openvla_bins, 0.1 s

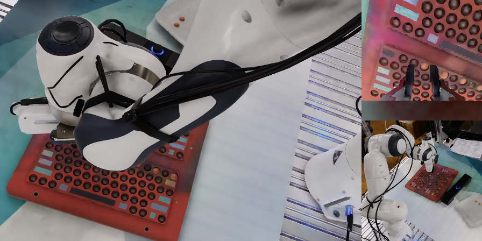R -205 43 728, -19 47 86, 97 -3 23, 24. Camera 733, 18 -47 -87

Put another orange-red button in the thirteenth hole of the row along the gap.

133 118 125 129 128 128 71
